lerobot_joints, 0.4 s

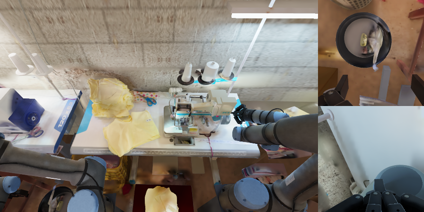R joints -104 -101 -141 12 118 -266, 476 -474 880, 66 32 -67, -75 27 -61, 0. L joints 0 -132 -115 -24 90 269, 133 890 617, 0 0 -100, -1 100 0, 87. Camera -110 47 1725, 63 -4 -78, -7 -100 0
{"right_j1.pos": -104.0, "right_j2.pos": -101.0, "right_j3.pos": -141.0, "right_j4.pos": 12.2, "right_j5.pos": 118.1, "right_j6.pos": -265.8, "right_grip.pos": 0, "left_j1.pos": -0.1, "left_j2.pos": -131.8, "left_j3.pos": -114.8, "left_j4.pos": -23.7, "left_j5.pos": 90.1, "left_j6.pos": 268.5, "left_grip.pos": 100}

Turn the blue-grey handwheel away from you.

{"right_j1.pos": -103.4, "right_j2.pos": -105.0, "right_j3.pos": -139.4, "right_j4.pos": 14.5, "right_j5.pos": 118.3, "right_j6.pos": -265.4, "right_grip.pos": 0, "left_j1.pos": -0.1, "left_j2.pos": -131.8, "left_j3.pos": -114.8, "left_j4.pos": -23.7, "left_j5.pos": 90.1, "left_j6.pos": 268.5, "left_grip.pos": 99}
